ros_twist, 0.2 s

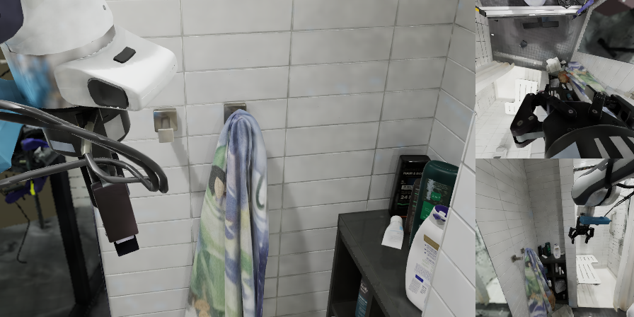R 354 56 547, 15 11 -98, 10 99 13, 85. Camera 253 -379 860, 43 76 -48, 87 -49 0

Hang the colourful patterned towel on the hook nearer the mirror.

twist: {linear: {x: 0.047, y: 0.030, z: -0.007}, angular: {x: 0.21, y: 0.16, z: -0.27}}
gripper: {position: 0.085}
